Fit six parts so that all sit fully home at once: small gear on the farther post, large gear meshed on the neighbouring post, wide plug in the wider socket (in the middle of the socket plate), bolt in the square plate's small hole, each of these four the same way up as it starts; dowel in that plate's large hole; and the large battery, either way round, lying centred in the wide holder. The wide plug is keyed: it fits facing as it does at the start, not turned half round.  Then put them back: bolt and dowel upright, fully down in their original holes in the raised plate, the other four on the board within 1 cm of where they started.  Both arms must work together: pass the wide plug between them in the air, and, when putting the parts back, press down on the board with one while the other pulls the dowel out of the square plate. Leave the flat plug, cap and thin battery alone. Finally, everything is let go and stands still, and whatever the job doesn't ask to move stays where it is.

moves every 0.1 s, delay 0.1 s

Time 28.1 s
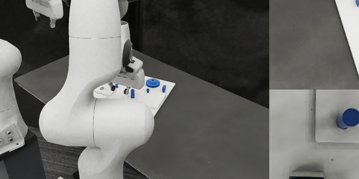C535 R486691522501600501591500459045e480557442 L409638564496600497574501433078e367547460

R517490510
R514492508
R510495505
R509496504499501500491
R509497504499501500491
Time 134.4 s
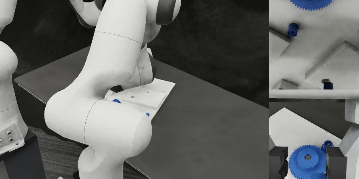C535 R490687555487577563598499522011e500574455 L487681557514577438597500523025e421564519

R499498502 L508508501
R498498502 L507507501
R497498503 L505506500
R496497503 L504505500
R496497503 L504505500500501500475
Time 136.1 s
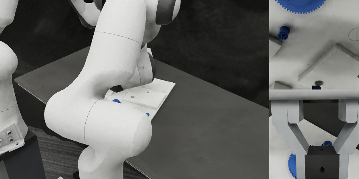C535 R491687555487577563598499521011e500574455 L489682559516577439597499523000e421565520

L500506496
L499503498
L498500501
L497497503
L497494505
R499502498 L497496503499501501540
R500503497 L497498501499501502540
R503505496 L497499499499502502533
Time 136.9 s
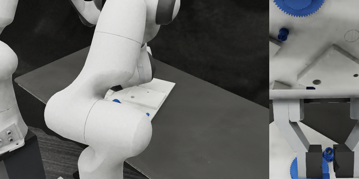C535 R489685557486575564597499522011e500574455 L489680561517577439597498524019e421565520

R510507495 L494501496498502503512
R513507495498501499490 L493502495498502503500
R513507495 L493502495498502503500
R511507495 L493502495498502503500
R505507495 L494500496
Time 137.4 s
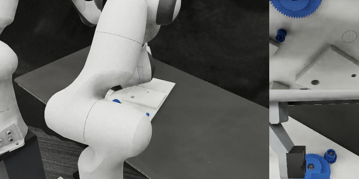C535 R490685557486575565598500521011e500574455 L489681561517577438597498524040e421566520

R499507496 L496496499
R495507496 L498493501
R494506496 L499493502
R494505497 L500492502
R495504498 L500493501
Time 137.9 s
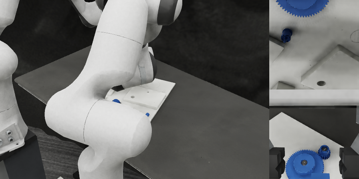C535 R491686556487576564598499521011e501574455 L488682560514576437598500522041e422566521

R498503499 L500495501
L499498500
hold
L499502499
L499502499
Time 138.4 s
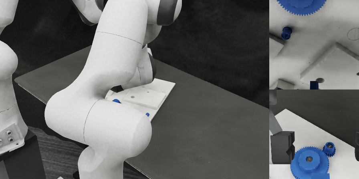C535 R490687555486576563597499522011e501574455 L488680560514577437598500522041e421565520

L499502499
L499502499
L499502499
L499502499
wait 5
L501502499
L502504498
L502505497
L502507496
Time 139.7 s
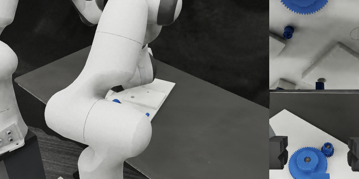C535 R490687556486576563597499522011e501574455 L488680559514576437598501522041e421565520

L503508496
L503509496
L504509497
L505510497
L505508498
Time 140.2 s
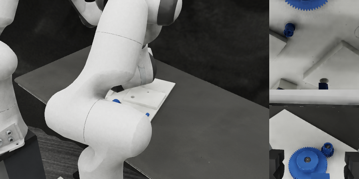C535 R490687556486576563597499522011e501574455 L488682557513577437598502521041e422565520

L505506499
L504505500
L504504501
L504504501
L504503500
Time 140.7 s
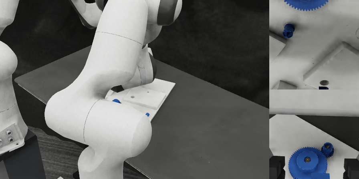C535 R490687556486576563597499522011e501574455 L488683557512577437598502521041e422566520

L504502500
L504501499
L503500499
hold
hold
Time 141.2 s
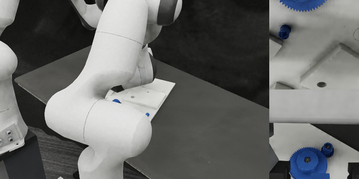C535 R490686556486576563597499522011e501574455 L489684557514577438597501522041e422566520

hold
L499499501500500499460
L499500501500499499460
L499500501500499500475
L499500500500500500489
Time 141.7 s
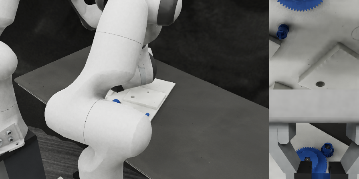C535 R490687556486576563597499522011e501574455 L489684557515577437597500522011e422566520

L499499500500500500489
L499499500500500500489
L499499500
L499499500
L500499500
L500499500
R499500500500501500526
R499500500500501500526
R500500500500501500523
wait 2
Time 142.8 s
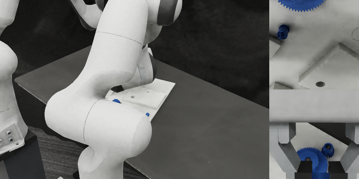C535 R490687556486576564597499522037e501574455 L489684557515577437597500523011e422566520

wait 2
R502491492
R504482485
R505475474
R506470463
R505474461493505500500
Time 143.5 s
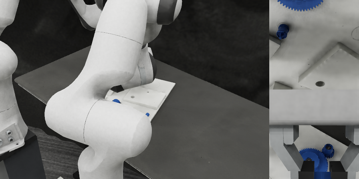C535 R491684553486575565598499522037e500571453 L489684557515577437597500523011e422566520

R502482463487509501500
R499490463482513501500 L492502499502505500490
R497496462481514501500 L485504497504511500490
R497499460480516501500 L476506495507517500490
R497501459480517501500 L468508493509521501490
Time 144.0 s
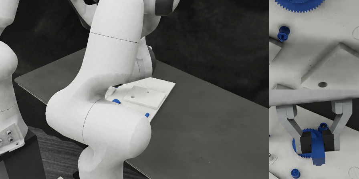C535 R491681544492584554600504509037e498564446 L488684557513577438598498517011e422566520

R497501458480517501500 L465507491510523501490
R498500458480517501500 L464507490510523501490
R498500458480517501500 L464506489510524501490
R499500458480517501500 L463506490510524500490
R500500459481517501500 L463506491510524500490
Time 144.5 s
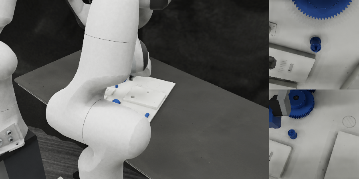C535 R489685531499595530599506485037e494558440 L476688554495584446599497486011e420562517

R500499461483515501500 L465505492510522501490
R500498468486512501500 L471504494508517501490
R500497471488511501500 L477502495507514501490
R500497473489510500500 L481501497506511501490
R500497475490509500500 L484501498505510501490
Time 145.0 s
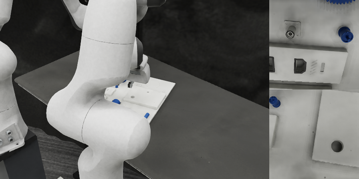C535 R489686524500599515595504470037e493556437 L468690552487588455594497467011e418559513

R500497476491507500500 L486501499504508501490
R500496479492506500500 L487500500504507502490
R500495479492506500500 L490500501503505502490
R500495479492506500500 L492499501503503502490
R500494480493506500500 L494499501502503502490
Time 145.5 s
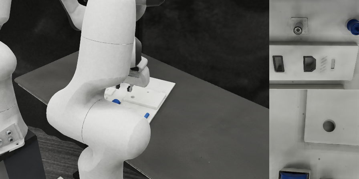C535 R488688519500600505593502462037e492555436 L465690551484589458592498460011e417558512

R500494483494505500500 L494499501502502502490
R500493486496503500500 L494499501502502502490
R500493488497502500500 L494499502502502502490
R501493489 L495499501
R501493489 L497499500
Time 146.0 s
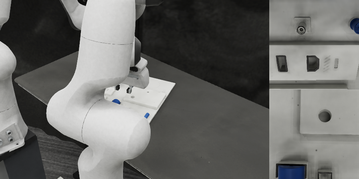C535 R488688517500600502591501459037e491555435 L464690551482590459591499459011e417558511

R501493489
R501493490
R501495493
R501497495
hold
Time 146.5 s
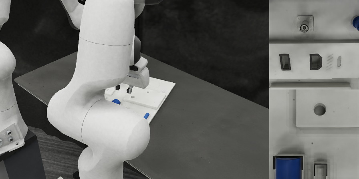C535 R488686515500600500591500458037e491553433 L463690551481590460591500458011e417557511

hold
R500502502
R500502502
R500502503
R500502503
R500502503
R500502503
R500502503
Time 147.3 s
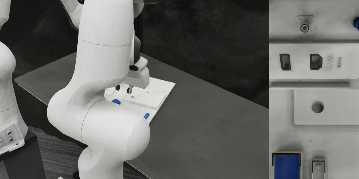C535 R488686514501600500591499458037e490553432 L463690551481590460591500458011e417557511

R500502503
R500502503
R500502503
R500502502
R500502502
R500501501
hold
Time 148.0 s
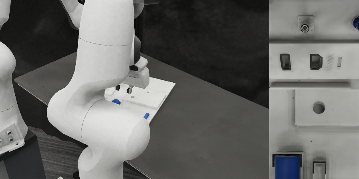C535 R488686514500600500591500459037e491553433 L463690551481590460591500458011e417557511

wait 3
L500506501
L500511501
L500517501
L500521500
L500521500
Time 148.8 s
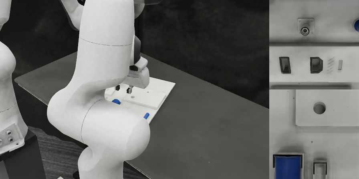C535 R488686514500600500591500458037e491553433 L463692552482590461591500459011e418558511

L501519500
L502516500
L503513500
L503512501
L504512501
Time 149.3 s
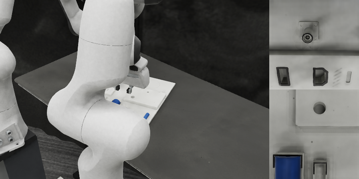C535 R488686514500600500591500458037e491553433 L462697551481590461591502459011e420560513

L504512501
L505511501
L505511501
L505510501
L506509501
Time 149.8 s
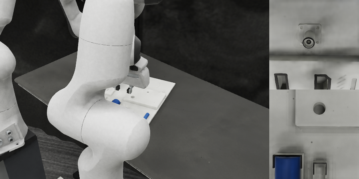C535 R488686514500600500591500458037e491553433 L462700551481590461591502459011e421562515

L506509501
L506509501
L506509502
L506509502
L506510502
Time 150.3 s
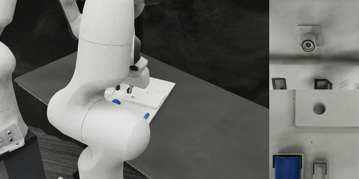C535 R488686514500600500591500458037e491553433 L462701551480590461591502459011e422562515

L506508502
L506507502
L507505502
L507505502498501498490
L506505502498501498490
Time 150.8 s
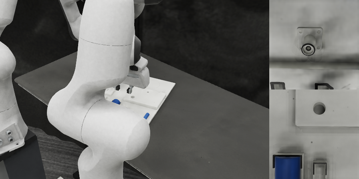C535 R488686514500600500591500458037e491553433 L462702551480590461591502459011e422563516

L505505501
L504505501
L503505500
L502505500
L502500499
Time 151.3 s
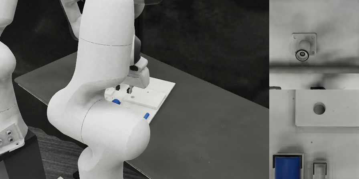C535 R488686514500600500591500458037e491553433 L463702552481590461591501458011e422563516

L502496499
L502491499
L502487499
L501477498
L500468497
L499462496
L498459496
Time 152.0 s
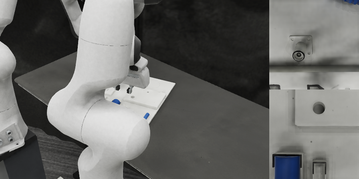C535 R488686514500600500591500458037e491553433 L464700553481590461590501457011e422563515

L497467495
L495476495
L494485494
L492491494
L492492493
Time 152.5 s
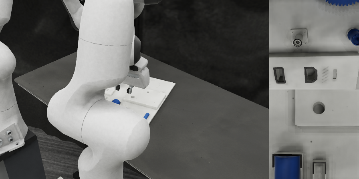C535 R488686514500600500591500458037e491553433 L466692553482590461590499457011e419559512

L492492493
L493492494
L495492496
L497494498
L498496499
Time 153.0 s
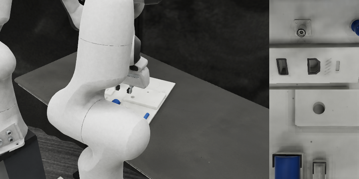C535 R488686514500600500591500458037e491553433 L464691551481590460591500458011e417558511

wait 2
L500503501
L501503501
L501502501
L501502501
L501502501
L502502501
L502502501
L502502501
L502502501
L502502501
L502502501
L502502501
L502501502
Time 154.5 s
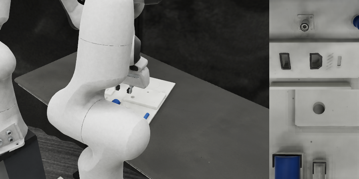C535 R488686514500600500591500458037e491553433 L463690551481590460591500458011e417557511

L502501502
L502500502
hold
hold
hold
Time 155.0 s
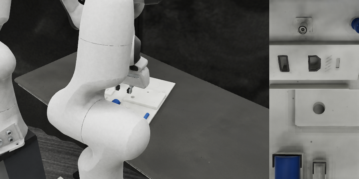C535 R488686514500600500591500458037e491553433 L464690551481590460591500458011e417558511

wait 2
L499505500
L499511500
L499516500
L500519500
L501518500
L502515501
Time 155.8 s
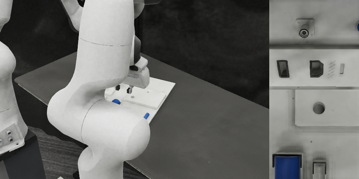C535 R488686514500600500591500458037e491553433 L463695551481590460591501458011e419559513

L502512501
L503510501
L502509501
L502509500
L502509500
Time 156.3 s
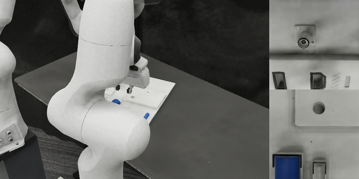C535 R488686514500600500591500458037e491553433 L463699552480590460591502458011e421562515

L503508500
L503507500
L503506500
L503506499
L503506499
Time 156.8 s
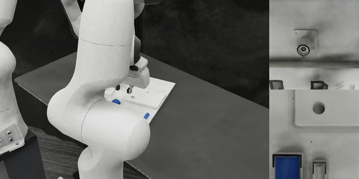C535 R488686514500600500591500458037e491553433 L463701552480590460591502459011e422563516

L503506499
L503506499
L503506499
L503506499
L504505499
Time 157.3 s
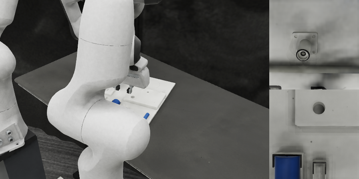C535 R488686514500600500591500458037e491553433 L463702552480590460591502458011e423564516

L504505499
L504505499
L504505499
L504505499
L504505499
L503505499
L503505499
L503500499
L503496499
L503491499
L503487499
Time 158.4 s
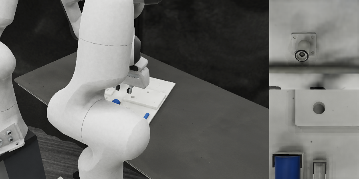C535 R488686514500600500591500458037e491553433 L463702552480590460591502458011e423564516

L503477498
L502468497
L501461495
L500457494
L498465494
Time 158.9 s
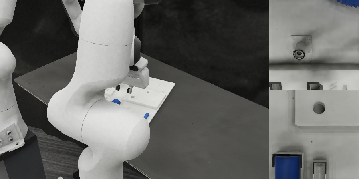C535 R488686514500600500591500458037e491553433 L465698553481590461591501457011e421562515

L496474493
L494483493
L493489492
L493490492
L493490492
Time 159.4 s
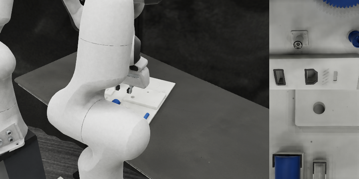C535 R488686514500600500591500458037e491553433 L466693553482590461590500457011e419559512

L494490493
L495491495
L497493497
L498497498
hold
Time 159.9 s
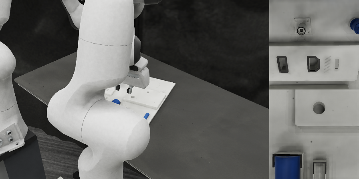C535 R488686514500600500591500458037e491553433 L464690551482590460591500458011e417558511

L500502501
L501503501
L501503502
L501503502
L501503502
L501503502
L501503502
L501503502
L502503502
L502502502
L502502502
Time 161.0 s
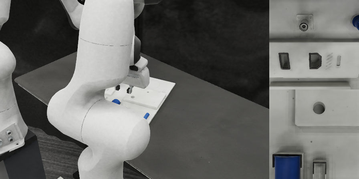C535 R488686514500600500591500458037e491553433 L463690551481590460591500458011e417557511

L503501502
L503500502
L502500502
hold
hold
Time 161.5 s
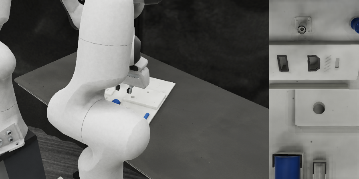C535 R488686514500600500591500458037e491553433 L464690551482590460591500458011e417558511

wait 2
L500505499
L500510499
L500515499
L499518499
L499517499
L500515500
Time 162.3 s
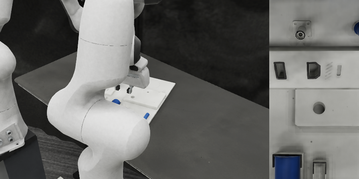C535 R488686514500600500591500458037e491553433 L464694551481590460591500458011e419559513

L500511500
L501509501
L501508501
L501508501
L501507500
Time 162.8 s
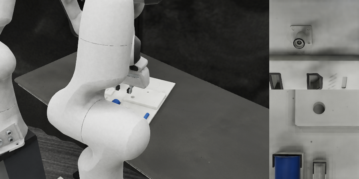C535 R488686514500600500591500458037e491553433 L464699551481590460591501458011e421562515

L501507500
L501506500
L501505500
L501505501
L501505501
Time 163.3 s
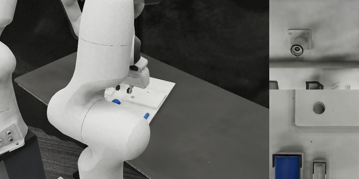C535 R488686514500600500591500458037e491553433 L464701551481590461591501458011e422563516

L501505500
L501505500
L501505500
L501505500
L501505500
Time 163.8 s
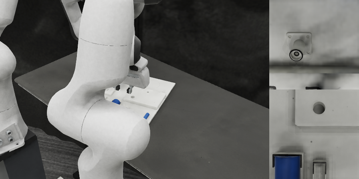C535 R488686514500600500591500458037e491553433 L464703551481590461591501458011e423564516

L501505500
L501505500
L501505500
L501505500
L501505500
L501505500
L501505500
L501500500
L501496500
L501491500
L501487500
L501477500
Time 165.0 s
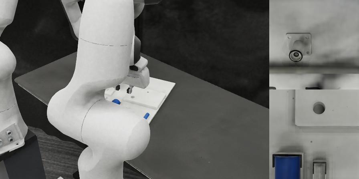C535 R488686514500600500591500458037e491553433 L464702552481590461591501458011e422563516

L500467499
L498461498
L496457497
L495464496
L493473495
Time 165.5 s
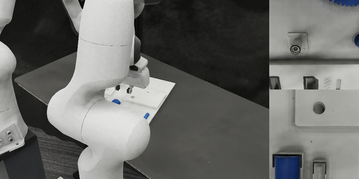C535 R488686514500600500591500458037e491553433 L466696553482590461591500458011e420561514

L492482494
L491488493
L491489493
L491489493
L492489494
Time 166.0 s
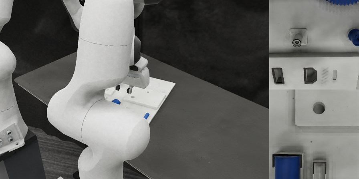C535 R488686514500600500591500458037e491553433 L465693552482590460591499458011e418559513

L493490496
L495493498
L498497500
L500500500
L501503500
